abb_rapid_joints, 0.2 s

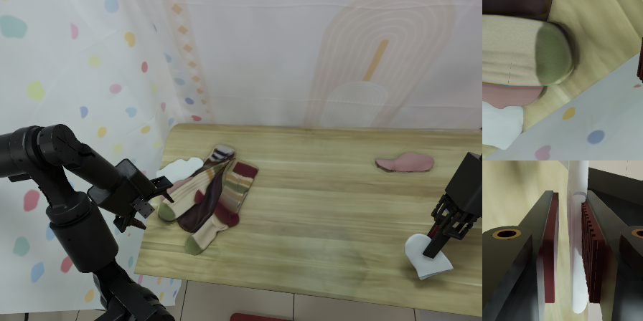R joints -50 76 121 -58 24 143 103, 391 -307 107, -64 26 -72, -73 10 68, 11. L joints 28 114 -123 -104 -136 -144 -37, 411 332 127, 1 0 -100, -79 61 -1, 83. Camera 246 18 807, 42 15 -89, 12 -99 -11
T_ROB_R: MoveAbsJ [-50.5,75.6,121.3,-58.2,23.6,143.2,103.3], vmax, fine, tool0;
T_ROB_R: g_MoveTo 10.6;
T_ROB_L: MoveAbsJ [27.6,113.7,-122.7,-104.4,-135.8,-143.9,-36.9], vmax, fine, tool0;
T_ROB_L: g_MoveTo 82.8;

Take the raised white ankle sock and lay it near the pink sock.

T_ROB_R: MoveAbsJ [-51.0,75.9,121.0,-56.1,23.4,142.9,103.3], vmax, fine, tool0;
T_ROB_R: g_MoveTo 0.0;
T_ROB_L: g_MoveTo 85.2;
